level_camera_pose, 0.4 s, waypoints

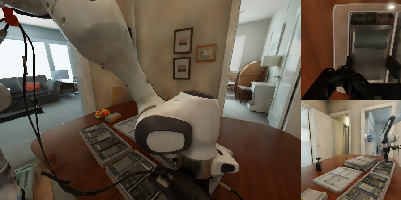R 105 404 227, 1 100 -5, -73 5 69, 61. Camera 438, 0 29 96, 100 2 0
R526601307501600495427505569061

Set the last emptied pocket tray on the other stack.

R526599307501600495427505568071
